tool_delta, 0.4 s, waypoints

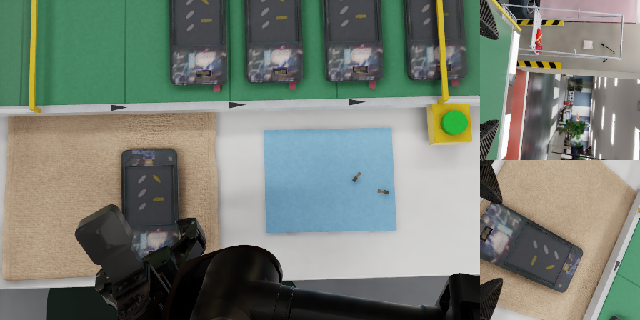R -151 784 -21, -21 90 38, 87 0 49, 90. L -566 675 144, -11 4 99, 99 -8 11, 94. Camera 840, -2 99 12, 100 3 0

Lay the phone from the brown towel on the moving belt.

R501498510486500530504 L500500500500500500501
